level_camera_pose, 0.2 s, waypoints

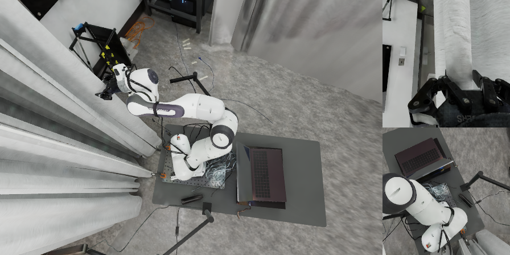R -478 873 487, -90 43 5, -5 1 -100, 57. Camera 2228, 0 95 31, 100 0 0
R381718372410543505495501400057

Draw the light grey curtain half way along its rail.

R384718380409542504495500400017
